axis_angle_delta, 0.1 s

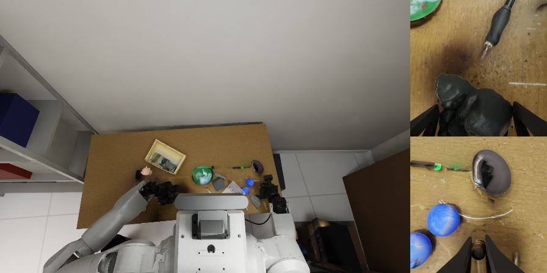R 339 -332 77, 66 11 -74, 16 -99 0, 13. L 294 187 74, 2 -49 -87, -100 -8 2, 75. Camera 67 21 1315, 43 -2 -90, -3 -100 1

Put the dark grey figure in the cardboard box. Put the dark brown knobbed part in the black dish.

right position: 1.9 -0.2 1.1; rotation: 0.06 -0.99 -0.11 0.4; gripper: 0.6
left position: 4.1 1.4 0.7; rotation: 0.75 -0.20 0.63 0.9; gripper: 6.7
